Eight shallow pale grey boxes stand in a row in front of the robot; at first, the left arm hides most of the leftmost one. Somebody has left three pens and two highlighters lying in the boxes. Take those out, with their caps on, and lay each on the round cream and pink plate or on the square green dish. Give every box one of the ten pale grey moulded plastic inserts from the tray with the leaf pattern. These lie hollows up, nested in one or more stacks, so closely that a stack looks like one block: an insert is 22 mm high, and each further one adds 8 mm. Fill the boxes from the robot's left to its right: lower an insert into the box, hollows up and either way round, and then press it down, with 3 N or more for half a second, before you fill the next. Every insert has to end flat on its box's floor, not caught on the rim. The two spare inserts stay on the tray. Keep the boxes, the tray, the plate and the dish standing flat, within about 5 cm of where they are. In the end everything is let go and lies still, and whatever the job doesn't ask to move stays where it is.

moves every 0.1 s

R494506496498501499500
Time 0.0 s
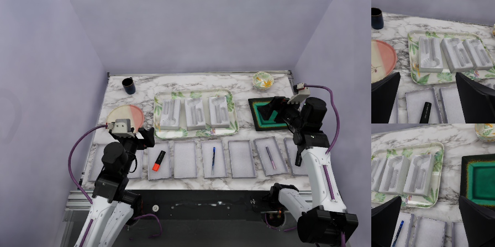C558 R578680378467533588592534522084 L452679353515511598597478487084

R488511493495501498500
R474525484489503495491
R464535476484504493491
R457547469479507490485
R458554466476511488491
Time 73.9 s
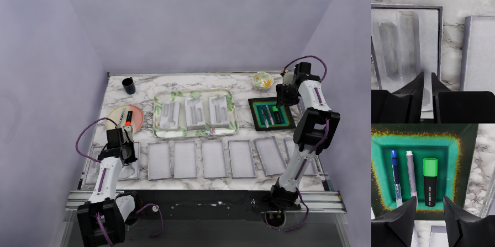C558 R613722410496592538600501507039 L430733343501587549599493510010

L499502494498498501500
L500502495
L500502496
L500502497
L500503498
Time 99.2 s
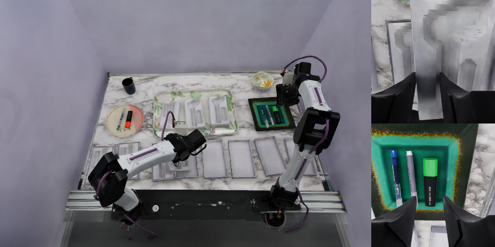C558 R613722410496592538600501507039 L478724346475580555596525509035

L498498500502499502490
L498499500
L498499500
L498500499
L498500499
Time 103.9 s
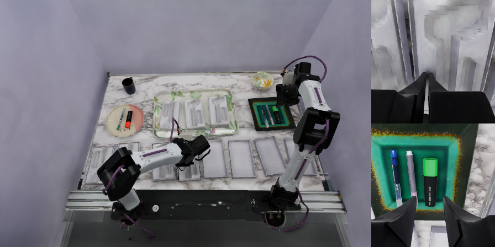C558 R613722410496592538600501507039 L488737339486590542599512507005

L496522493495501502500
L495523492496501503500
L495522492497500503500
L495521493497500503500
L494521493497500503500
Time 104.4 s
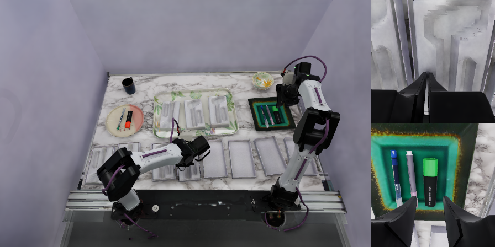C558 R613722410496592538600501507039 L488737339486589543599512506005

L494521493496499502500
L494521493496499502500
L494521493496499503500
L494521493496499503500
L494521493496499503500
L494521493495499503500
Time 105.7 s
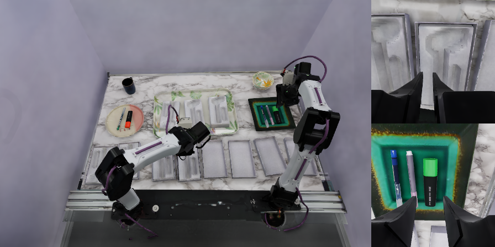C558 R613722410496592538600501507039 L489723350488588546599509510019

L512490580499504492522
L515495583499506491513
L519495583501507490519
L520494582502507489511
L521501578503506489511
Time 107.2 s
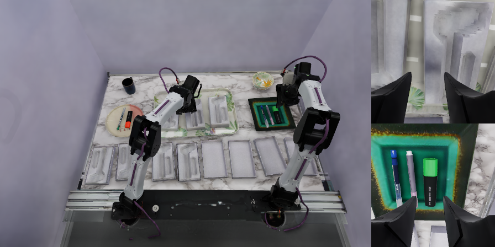C558 R613722410496592538600501507039 L493730405498589546599496512049

L510497510502504495500
L509497510502503495500
L506498507502502496500
L503499504
hold
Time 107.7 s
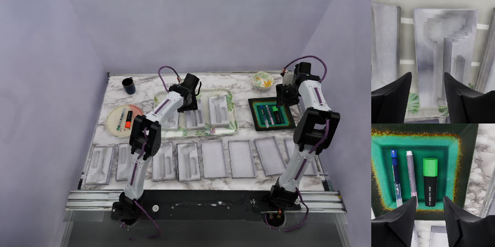C558 R613722410496592538600501507039 L495729408504588548599490509049

hold
L499501498
L498501498
L498501498
L499501498
L498501498
L498501498
L499501498
L499501498
L499501498
L498501498
L498501498
hold
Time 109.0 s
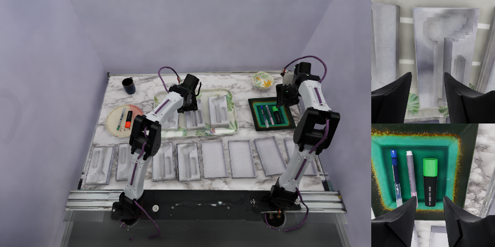C558 R613722410496592538600501507039 L495730407504588547599490509049

L500498500
L500497501
L500497501
L500505500
L500514500
L499521500
L500521502
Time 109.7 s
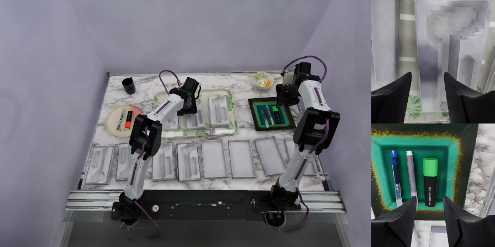C558 R613722410496592538600501507039 L494735405503589545599492509049

L502511506503500499500
L503503507504500498500
L503499507504500498500
L502500505
L502499504502500499494
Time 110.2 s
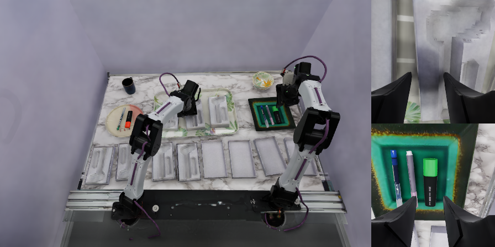C558 R613722410496592538600501507039 L494738406504589546599491509049

L502497504502500499494
L502498503501500499493
L501498502
L501499501501500500495
hold
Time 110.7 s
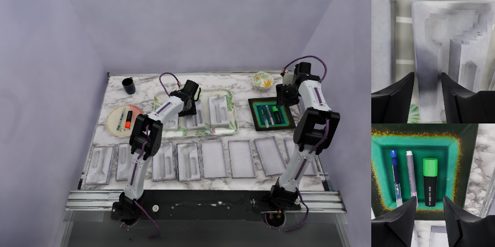C558 R613722410496592538600501507039 L495738407505588547599490509040

L501499501501500500484
L499500500500500500484
L499500500500500500484
L499500499500500500484
L500500499500500500492
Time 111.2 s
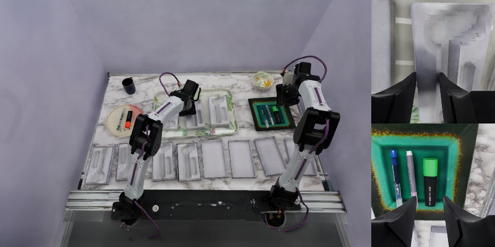C558 R613722410496592538600501507039 L495737407505588548599490509034

L500500499500500500492
L500485500502500500492
L500470502504500499490
L499464501504500499490
L498459501503500499490
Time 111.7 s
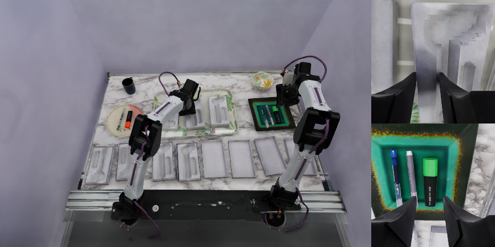C558 R613722410496592538600501507039 L495735407505587548599490509034

L499455501503500499490
L500454501
L502444488502498500490
L503434475502495502490
L504438453501495503490
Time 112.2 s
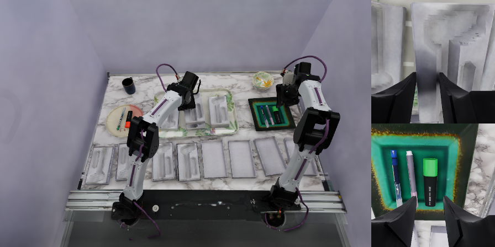C558 R613722410496592538600501507039 L494720405503586551599490510034

L510445435499496503490
L516462418498499503490
L517480410497499503490
L515497413497498506490
L513504420499496507490
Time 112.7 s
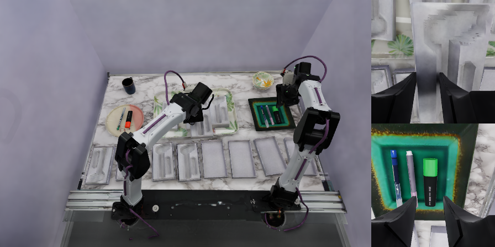C558 R613722410496592538600501507039 L503706375503586552600493507034

L516508432504496513490
L517512438508495519490
L517533450509496525490
L513557459509497529490
L500561472505496526490
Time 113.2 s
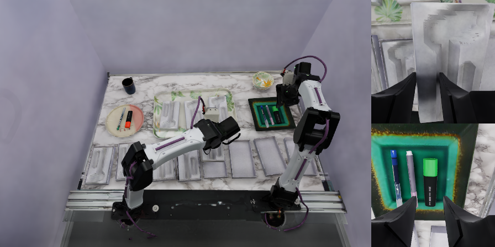C558 R613722410496592538600501507039 L515714352489580559599511503034

L489553479502495520490
L486525489502495511490
L489505497503496505490
L492500500503497504490
L493500499502498504490
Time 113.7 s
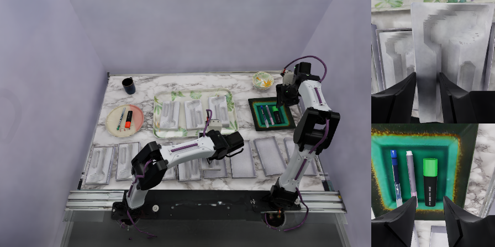C558 R613722410496592538600501507039 L513723349480578559598521506034

L493500498501498504490
L493501498501499505490
L494501498501499504490
L495501498500500504490
L497502498
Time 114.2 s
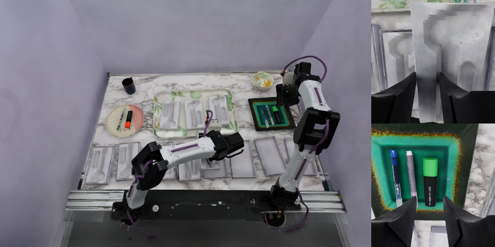C558 R613722410496592538600501507039 L512723349478577560597523507034

L498502499
L500502500
L501502500
L502502501
L502502501
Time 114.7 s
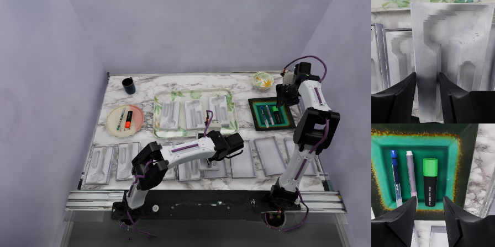C558 R613722410496592538600501507039 L511723348476577559597525507034

L502501501
L502500501
L502499501
L502499501
L502499501
L502499501
L502499501
L502499501
L502499500
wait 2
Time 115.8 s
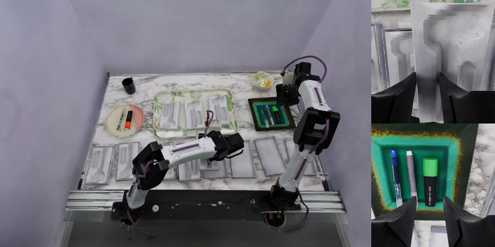C558 R613722410496592538600501507039 L511723348476577559597525507034

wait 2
L502504498498499493490
L504509497496498486490
L506522491494499489490
L506530484493501494490
L508524484494501496490
L505522484495500498490
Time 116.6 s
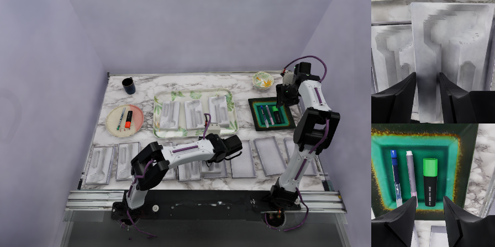C558 R613722410496592538600501507039 L514729346482580557598518506034

L504522482494500499490
L502522481493500499490
L495522480490500502490
L488522478488499505490
L493515486488498502490
